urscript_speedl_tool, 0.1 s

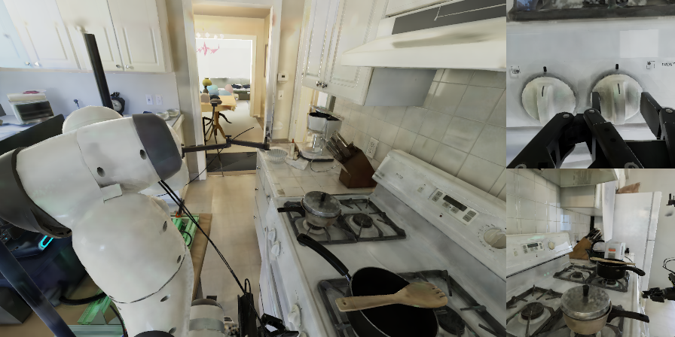R 136 670 265, 95 28 13, 13 3 -99, 43. Camera 614, 1 47 88, 100 -3 0

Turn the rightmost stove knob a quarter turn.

speedl(in_tool([0.000, 0.000, 0.000, 0.00, 0.00, 0.00]), a=5)
rq_move(243)
